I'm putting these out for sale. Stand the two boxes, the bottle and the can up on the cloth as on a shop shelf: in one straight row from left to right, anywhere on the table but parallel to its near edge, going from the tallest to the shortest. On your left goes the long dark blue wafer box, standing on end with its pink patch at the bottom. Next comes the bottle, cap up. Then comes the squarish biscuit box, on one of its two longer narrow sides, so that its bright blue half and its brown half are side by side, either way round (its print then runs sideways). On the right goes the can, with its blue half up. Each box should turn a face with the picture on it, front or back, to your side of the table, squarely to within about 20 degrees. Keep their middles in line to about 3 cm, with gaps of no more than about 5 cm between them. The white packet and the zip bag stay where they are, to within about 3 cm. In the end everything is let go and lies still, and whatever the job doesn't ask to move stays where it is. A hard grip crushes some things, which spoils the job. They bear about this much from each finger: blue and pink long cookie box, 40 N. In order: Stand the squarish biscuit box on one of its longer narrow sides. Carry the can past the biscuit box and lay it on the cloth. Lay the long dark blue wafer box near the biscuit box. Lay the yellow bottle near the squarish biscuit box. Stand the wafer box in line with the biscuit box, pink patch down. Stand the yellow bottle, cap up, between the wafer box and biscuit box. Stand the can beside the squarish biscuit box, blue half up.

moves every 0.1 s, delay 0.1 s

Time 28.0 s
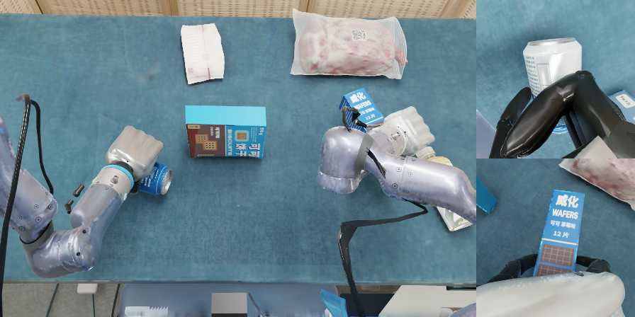C562 R570684361472586542583500556046e581617298 L456696343500600500540500592064e425600311

R500498502 L535499496501512499490
R500498502 L535499496501513499490
R500498502 L536499496501513500490
R500498502 L534498497501513500490
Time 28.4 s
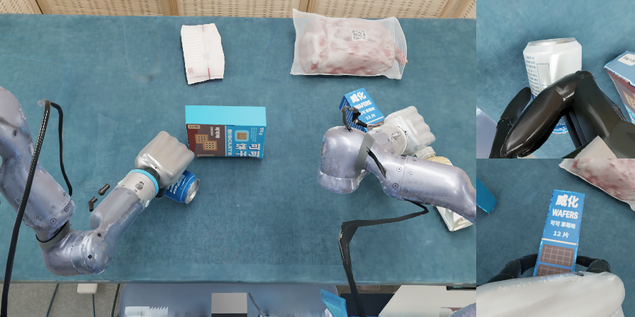C562 R571684361472586542583500556046e582617298 L470697340500600500556500583064e430601312

R500498501 L535498497501513499490
L536498497501513499490
L534498497501512499490
L535498497501512499490
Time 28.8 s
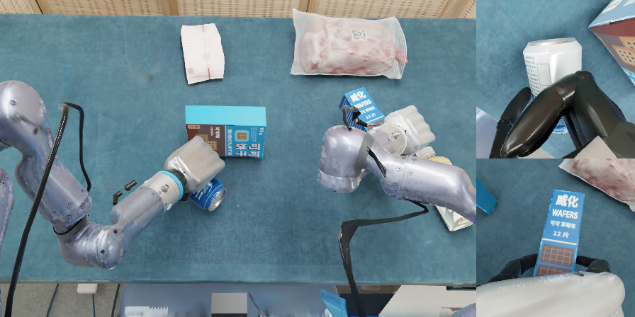C562 R571684361472586542583499556046e582617298 L484698338500600499570500571064e436600313

L536498497501513500490
L534498497501512499490
L534498497501513499490
L535498497501514499490
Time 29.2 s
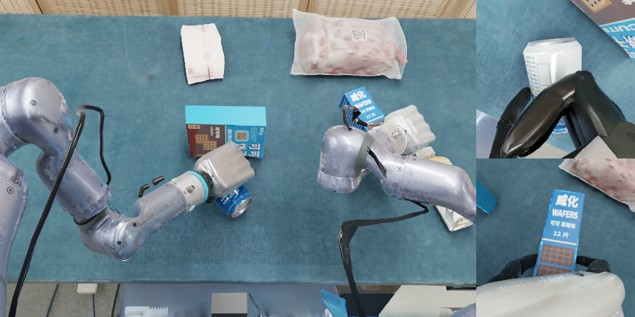C562 R571684361472586542583499556046e582617298 L497698336500600499582500557064e442598314

L532497497502512499490
L531498498502512499490
L535499497501514499490
L530497498501512500490
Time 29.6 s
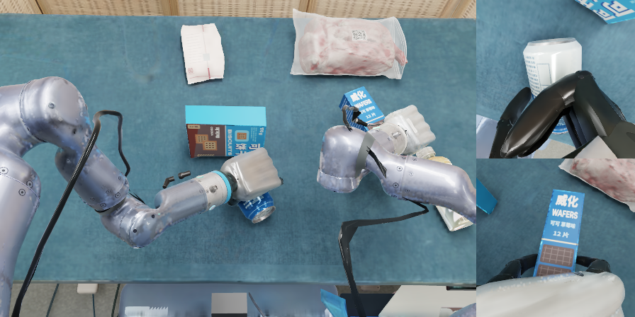C562 R571683361472586542583499556046e582617298 L510699334501600499591500541064e447598314

L525498499501511500490
L523499499501510499490
L522499500502509499490
L518499500501507499490
